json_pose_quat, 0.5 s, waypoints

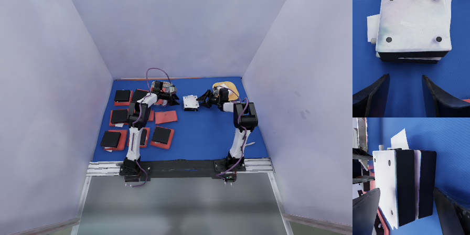R 479 -158 61, 59 70 -41, 1 -51 -86, 70. L 485 11 66, 2 -95 -32, -100 -3 2, 43. Camera -140 45 955, 47 -1 -88, -4 -100 0
{"right": {"position": [0.479, -0.158, 0.061], "rotation": [0.472, -0.826, 0.149, -0.270], "gripper": 0.070}, "left": {"position": [0.485, 0.011, 0.066], "rotation": [0.413, 0.586, -0.561, 0.414], "gripper": 0.043}}

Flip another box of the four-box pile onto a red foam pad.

{"right": {"gripper": 0.071}, "left": {"position": [0.480, 0.004, 0.068], "rotation": [0.439, 0.578, -0.554, 0.407]}}
